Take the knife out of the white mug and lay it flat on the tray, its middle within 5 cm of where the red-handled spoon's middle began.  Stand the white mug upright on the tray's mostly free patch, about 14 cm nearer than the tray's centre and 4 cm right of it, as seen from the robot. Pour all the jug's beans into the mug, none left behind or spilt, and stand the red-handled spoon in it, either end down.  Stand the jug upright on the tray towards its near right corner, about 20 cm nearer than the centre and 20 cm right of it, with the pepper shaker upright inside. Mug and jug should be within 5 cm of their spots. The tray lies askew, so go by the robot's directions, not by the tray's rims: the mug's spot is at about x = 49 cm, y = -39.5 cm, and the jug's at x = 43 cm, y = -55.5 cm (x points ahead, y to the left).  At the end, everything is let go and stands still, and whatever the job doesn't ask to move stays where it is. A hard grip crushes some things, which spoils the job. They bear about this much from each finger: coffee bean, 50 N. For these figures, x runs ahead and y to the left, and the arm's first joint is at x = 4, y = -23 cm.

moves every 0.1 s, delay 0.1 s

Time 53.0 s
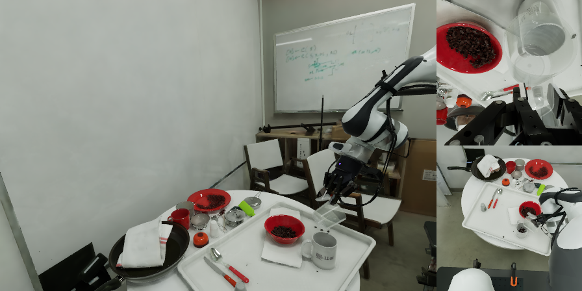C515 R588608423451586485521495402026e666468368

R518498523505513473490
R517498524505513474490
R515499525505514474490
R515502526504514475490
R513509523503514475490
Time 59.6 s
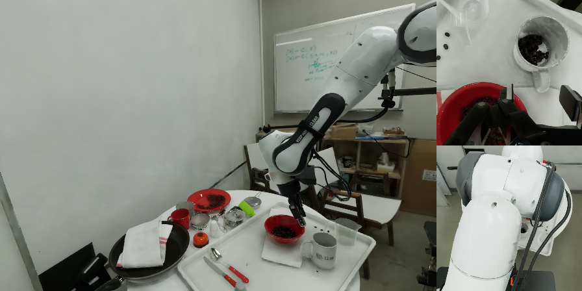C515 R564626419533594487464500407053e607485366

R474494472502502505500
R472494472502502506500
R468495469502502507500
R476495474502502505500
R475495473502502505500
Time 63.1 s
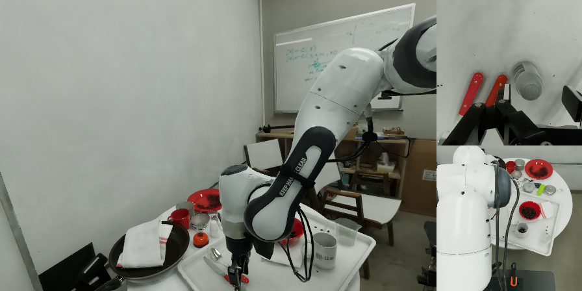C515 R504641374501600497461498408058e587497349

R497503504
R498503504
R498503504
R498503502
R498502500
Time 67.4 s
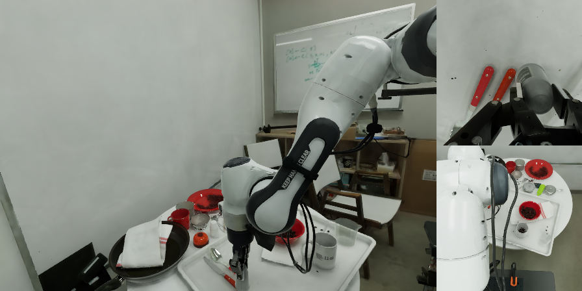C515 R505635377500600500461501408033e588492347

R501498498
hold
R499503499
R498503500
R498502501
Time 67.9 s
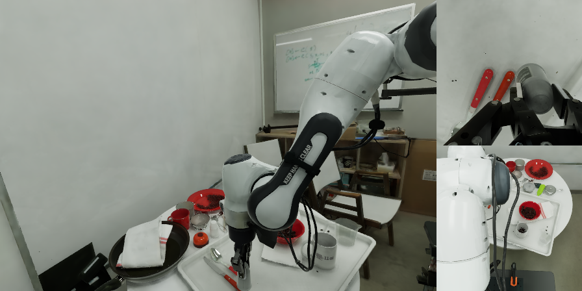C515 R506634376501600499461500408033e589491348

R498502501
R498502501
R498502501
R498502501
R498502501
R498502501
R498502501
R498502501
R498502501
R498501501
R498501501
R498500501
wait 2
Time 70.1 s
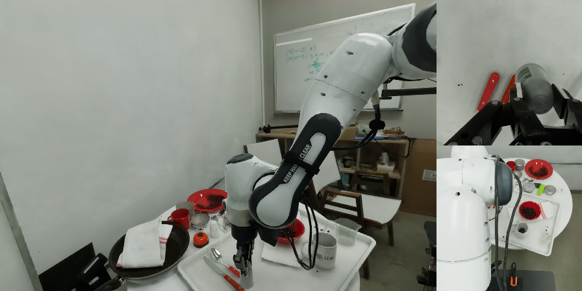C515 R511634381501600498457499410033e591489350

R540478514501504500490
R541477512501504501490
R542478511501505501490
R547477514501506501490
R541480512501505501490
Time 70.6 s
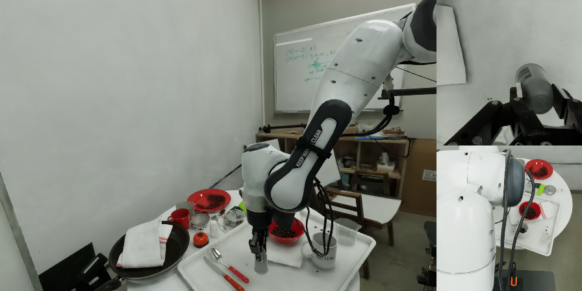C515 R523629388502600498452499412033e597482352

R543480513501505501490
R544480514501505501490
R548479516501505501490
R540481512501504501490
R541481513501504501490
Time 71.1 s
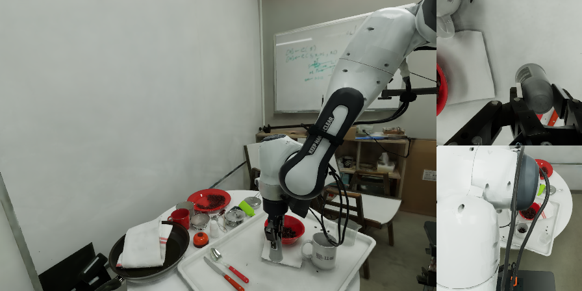C515 R537625395502600498446499416033e604476354

R543482513502505501490
R547482515502505501490
R540484511502504501490
R541484512501505501490
R542484513501505501490
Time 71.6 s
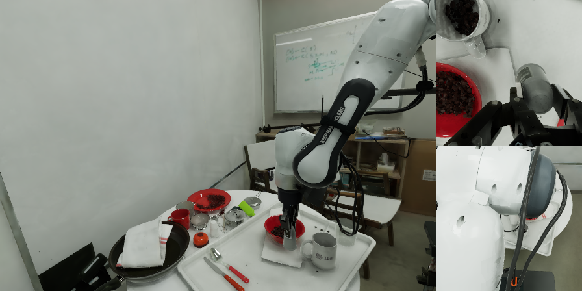C515 R550622401502600498442499419033e611471355

R546484515501505501490
R539486512502504502490
R540486512502504502490
R542487513502505501490
R546487515501505501490
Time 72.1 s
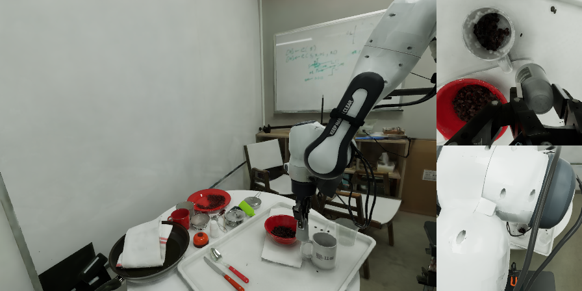C515 R563620408501600498437499422033e617467356

R538488512501504501490
R539489512502504501490
R541489513502505501490
R545490515502505501490
R537490511502504501490
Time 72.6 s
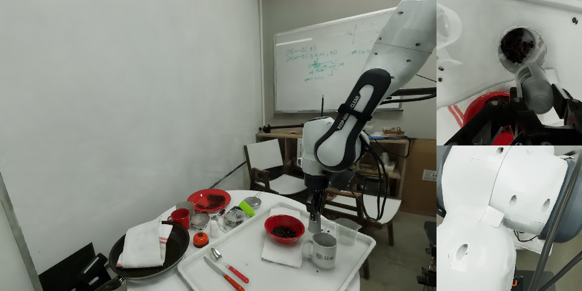C515 R576618415502600497433499426033e622465357

R539491513502504501490
R540491513502505501490
R544492515502505501490
R536492511502504501490
R538492512502504501490
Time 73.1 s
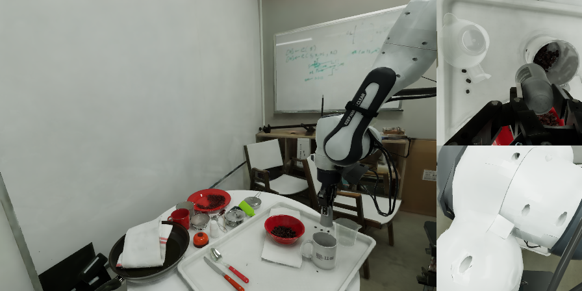C515 R590618422502600498429499430033e628464359

R539492513502504501490
R543491516502505501490
R536492512502504501490
R537494513502504501490
R537496513502504501490
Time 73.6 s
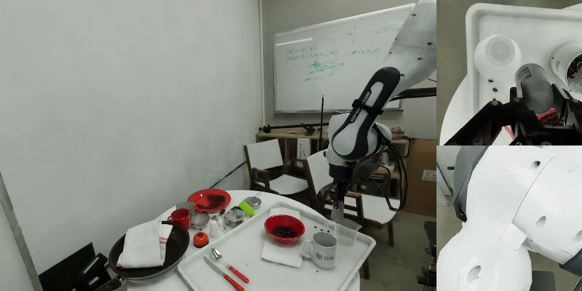C515 R604618428501600498425499434033e633464362

R539498515502505501490
R531509512502504501490
R522519509502503501490
R510528505
R502534503
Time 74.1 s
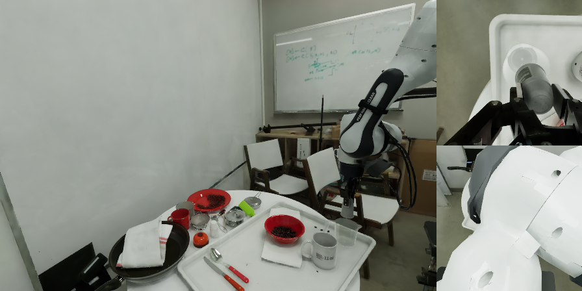C515 R614621432500600498422499437033e636466365

R499538503
R498541504
R498543504
R498542503
R498532503
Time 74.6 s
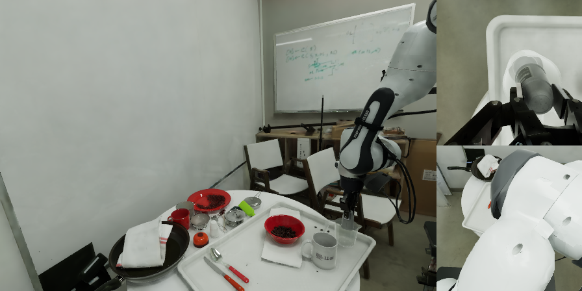C515 R615635432501600498422499437033e634474372

R498527504
R497522504
R497519504
R498516503
R498514503
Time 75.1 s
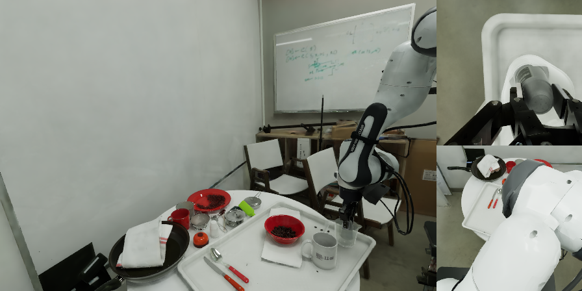C515 R615644432501600498422499437033e632482378

R498512502
R498510502
R498510502
R498510502
R498509502
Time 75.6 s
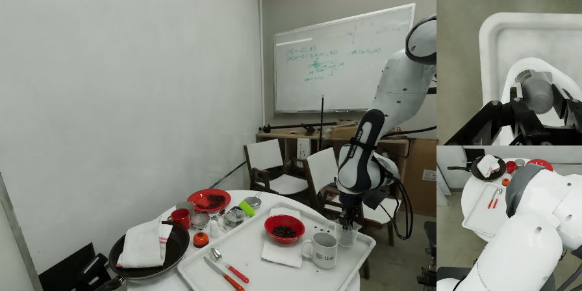C515 R615648432501600498422499437033e632485379

R498506502
R498503502
R498501502
R498501501
hold
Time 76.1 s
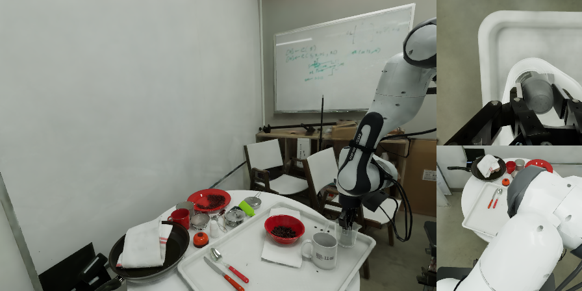C515 R614649432500600498422499437033e631487380

hold
hold
R500501498
R500501498
R500501498
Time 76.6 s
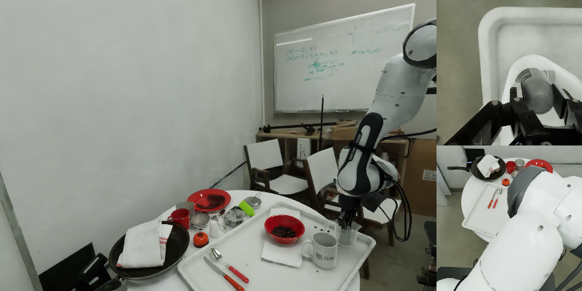C515 R614649433500600500422500437033e631487380

R500501498
R500501498
R500501498
R500501498
R500501498
R500501498499500499514
R500501498499500499507
R501501498499500499507
hold
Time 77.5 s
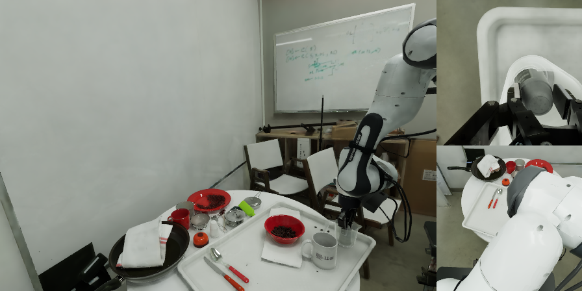C515 R614650432500600499422499437040e631486380

R502488502
R503477502
R503463502
R503449501
R500432498
R497419494500500500500
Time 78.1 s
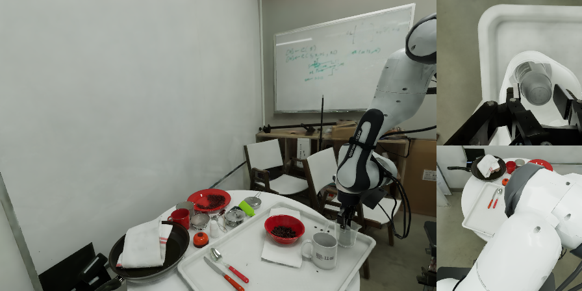C515 R613643433500600500422500437040e631482377

R484430488501500501500
R473446481
R463463476501500502500
R457479474502501502500
R456488477502501503500
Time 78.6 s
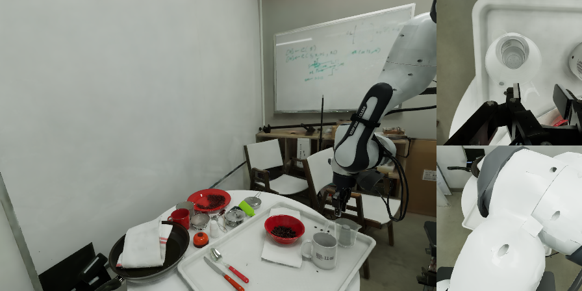C515 R602626430498600502424499435040e630470367

R456491481504502503500
R469492488503502503500
R469493489504502503500
R466494490504502503500
R460495489504502503500
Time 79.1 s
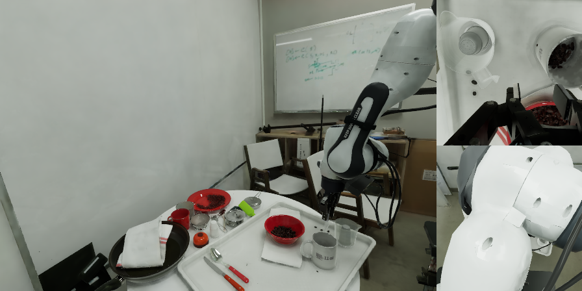C515 R588626423495600505425499434040e624470363

R466495491504502503500
R464497491504502503500
R463498492504502503500
R459499491504501503500
R467498495504501503500
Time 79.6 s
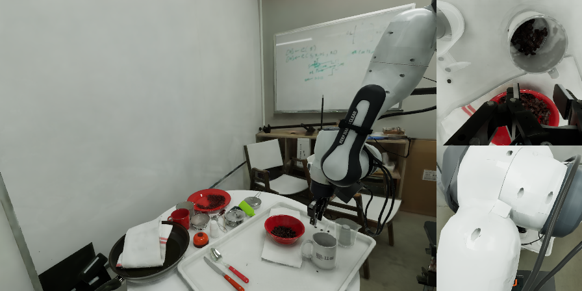C515 R573626417492599508425499434040e618470360

R465498496504502503500
R463499497504502503500
R457499497505502503500
R465499499504502503500
R462500498504502503500
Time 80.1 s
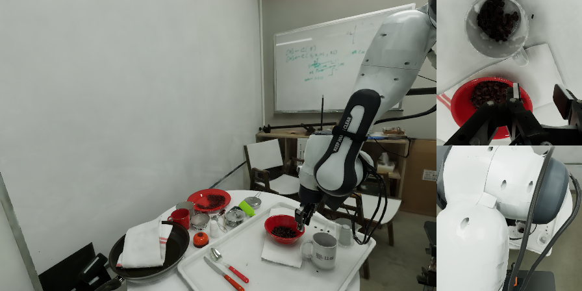C515 R560626412488599512426499433040e611472357

R461500497504502503500
R456500497505502503500
R464499499504502503500
R461500497504501503500
R459501497504501503500
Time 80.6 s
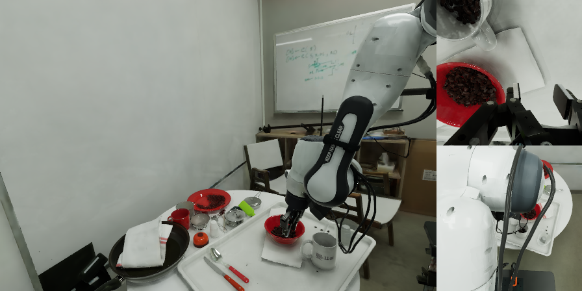C515 R546627408485598515426499432040e604475352

R455501497504501504500
R463501499504502503500
R462505498504502503500
R460509498504502503500
R455512497504502503500
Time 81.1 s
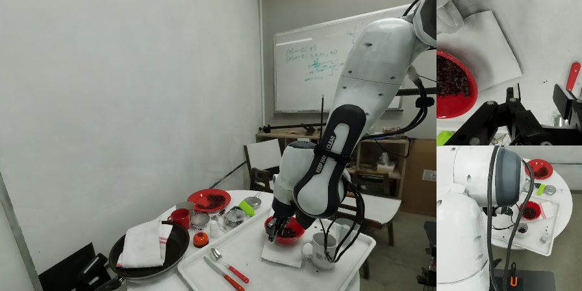C515 R533629404483597518427500432040e596480348

R463510500504502503500
R464516500504502503500
R464521501503502503500
R461526500503501503500
R468521502503501503500
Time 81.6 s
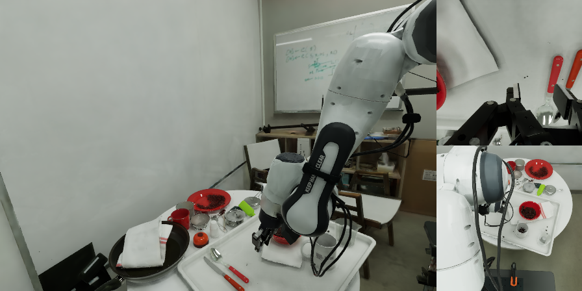C515 R521635399480596521427500431040e589488344

R469523503503502503500
R472524504503502502500
R473523504502502502500
R475521505502502502500
R478518505502502502500
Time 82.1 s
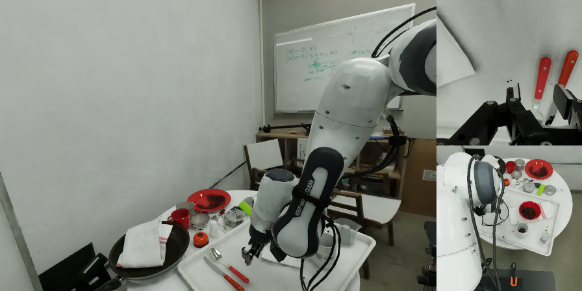C515 R513644397479595522428500431040e583497342

R483511507502502502500
R485508507502502502500
R486505507502502502500
R487505506502502502500
R487505506501502502500
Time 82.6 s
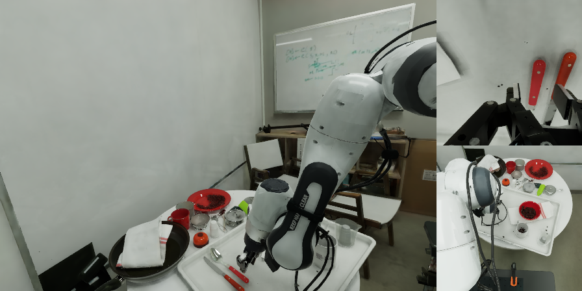C515 R510649397479595523428501431040e580503341

R488505505501502502500
R488505506501502502500
R489504505501502502500
R490502505
R491500506
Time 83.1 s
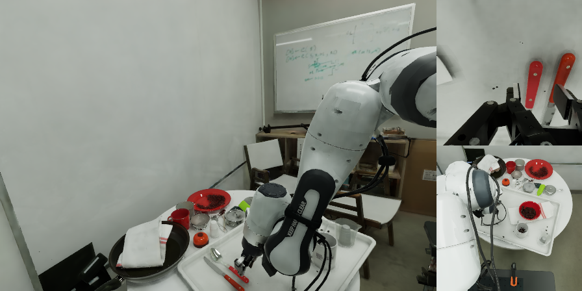C515 R508652396478595523428500431040e580506341

R492498506
R493497506
R494496506
R494496506
R495497505
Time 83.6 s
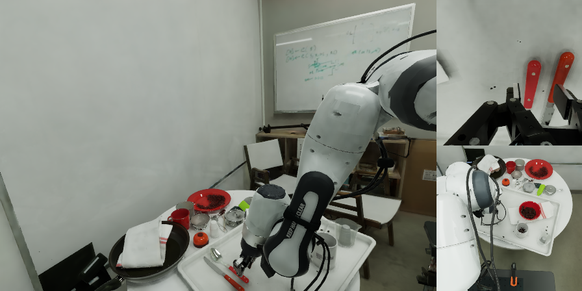C515 R507652397478595524427500431040e579507341

R497498504
R499500502
hold
hold
hold
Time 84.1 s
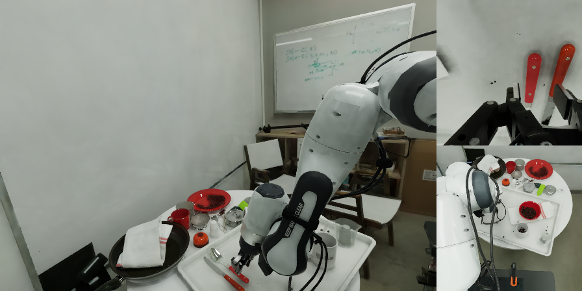C515 R506651398477594524426500432040e579508341

hold
hold
R498510502500500500486
R495520505500499500486
R493529507500499500489
R492534509
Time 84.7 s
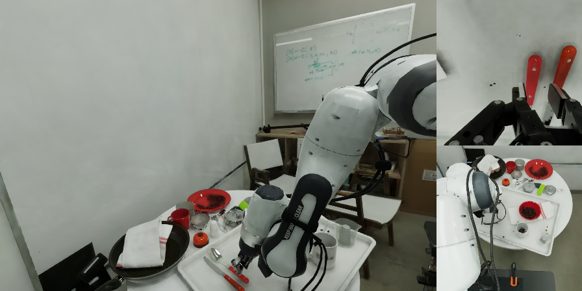C515 R505654398477594524427500432026e579511341

R493526509
R495517508
R496508506
R497502504
R499501502
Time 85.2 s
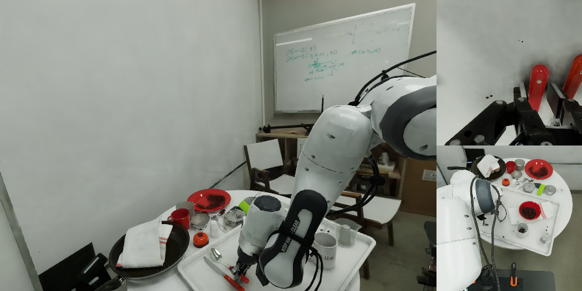C515 R504661400477594525427500432026e578518342

R500501502
R501501501499500499474
R501502500499500499474
R501502499499500499477
R501502497499500499484
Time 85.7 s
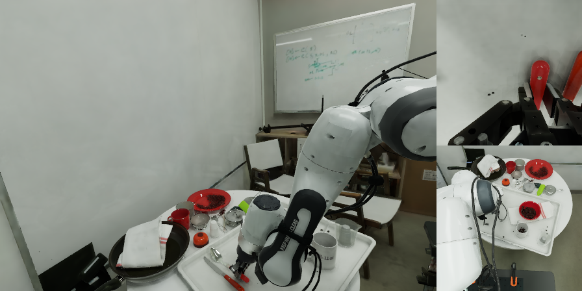C515 R504661401477594525427500432015e578518342

R501502497499500499484
R501502497499500499484
R502490497
R502478497
R507460497498499497490
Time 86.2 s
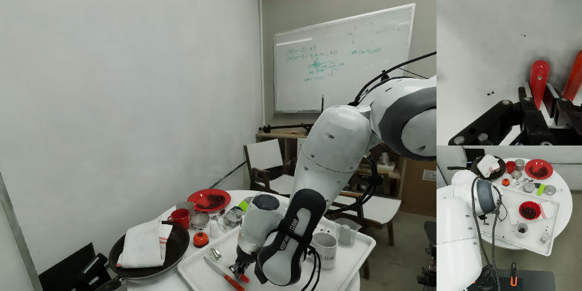C515 R503660401477594525427500432015e578516343

R512441498496498495490
R517437497496497494490
R520439497496497494490
R520457494497497495490
R518474492498497496490
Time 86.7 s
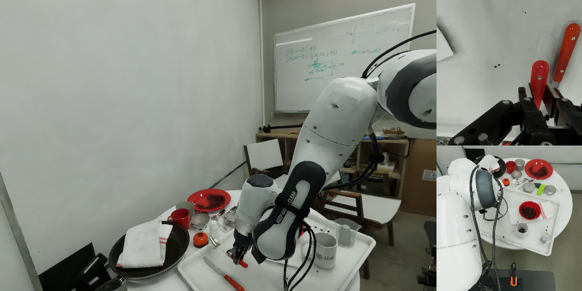C515 R504645403481596522427501431015e581506343

R515486491498497498490
R512492492499497499490
R509493493
R507491494
R504490496
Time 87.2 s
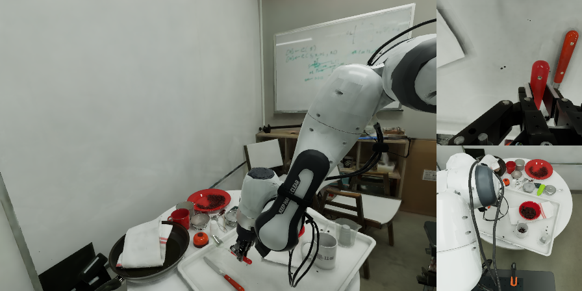C515 R507643401483597520428502430015e582500343

R502491497
R501494499
R501498500
hold
R499503501
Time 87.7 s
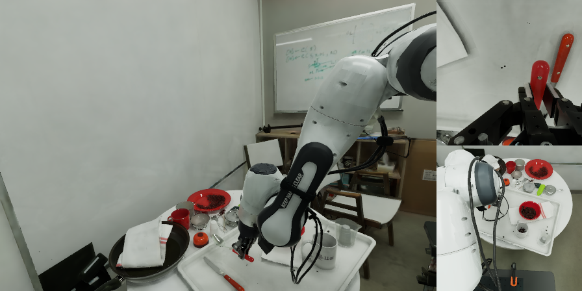C515 R508640400483597520429502429015e583498343

R498503501
R497502501
R497502502
R498502502
R498503502
R498503502
R498503501
R497502501
R497502501
R497502501
R498501501
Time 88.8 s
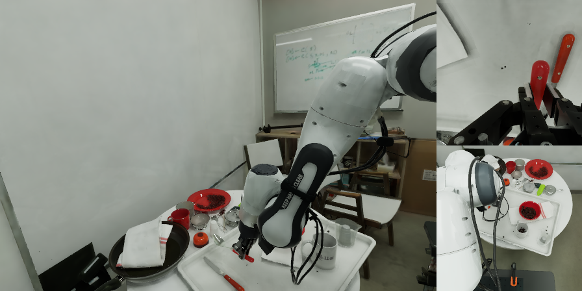C515 R508641400482596520429501429015e583498343

hold
hold
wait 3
R511494500498499496490
R522487501496497493490
R541476502492495487490
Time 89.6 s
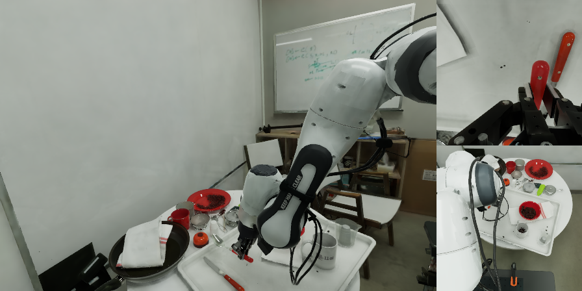C515 R508642401483597519430502429015e584497344

R556464503489493482490
R568454502487491479490
R575448500486490478490
R558458496490492484490
R560459494490492483490
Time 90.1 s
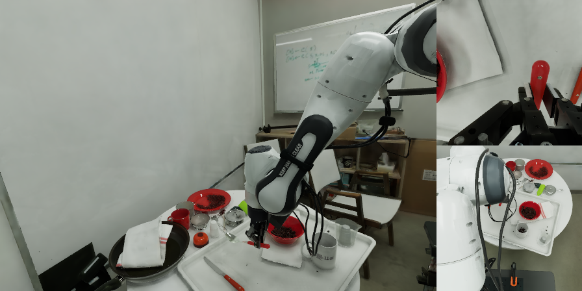C515 R526631404503600505437506423015e590487347

R564461492490491481490
R572458494488490478490
R577453499488490477490
R580450503488490477490
R561461503492493483490
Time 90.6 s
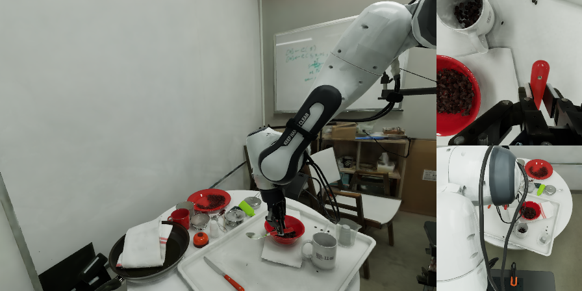C515 R546619403525596491447506415015e597478348

R560462503492492483490
R564461502492491481490
R572457503490490478490
R570458506491491479490
R565462508492492480490
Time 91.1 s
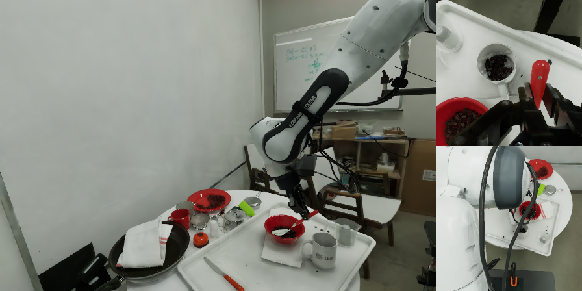C515 R567607403546587482457503410015e602474348

R558468509493493482490
R557476508493492482490
R557482509493492481490
R552486509494492483490
R550500510495493483490
